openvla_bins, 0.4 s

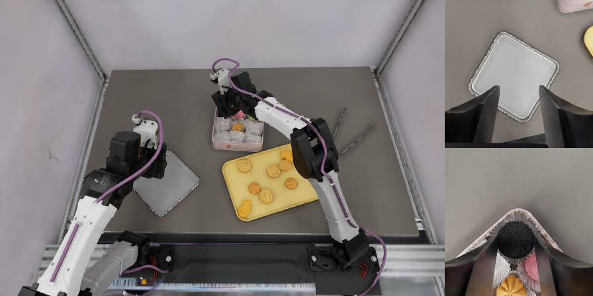R 8 -150 1124, -50 -16 85, 72 -62 31, 45. L -192 37 872, 22 -31 92, 97 20 -16, 50. Camera 965, -4 -49 -87

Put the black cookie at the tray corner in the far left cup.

128 128 128 128 128 128 0 128 128 128 128 128 128 148
